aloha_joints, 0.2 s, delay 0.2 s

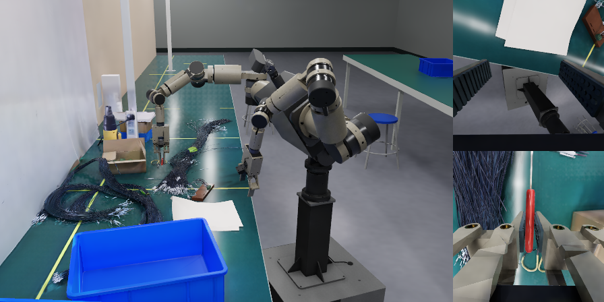R joints 35 70 131 40 -48 61 -67, 659 -404 62, 0 0 -100, 97 -25 0, 10. L joints -97 73 57 -122 -162 34 -37, 471 241 164, 1 -34 -94, 0 -94 34, 76. Base. Head -21 66. Camera 1040 1629 859, -31 -89 -34, -94 33 0
[-1.686, 1.266, 0.990, -2.130, -2.825, 0.602, -0.649, 1.00, 0.608, 1.226, 2.278, 0.700, -0.838, 1.064, -1.165, 0.14, 0.000, 0.000, 0.000, -0.359, 1.151]

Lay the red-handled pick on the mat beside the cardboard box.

[-1.686, 1.266, 0.990, -2.130, -2.825, 0.602, -0.649, 1.00, 0.596, 1.218, 2.289, 0.676, -0.841, 1.075, -1.142, 0.00, 0.000, 0.000, 0.000, -0.358, 1.150]
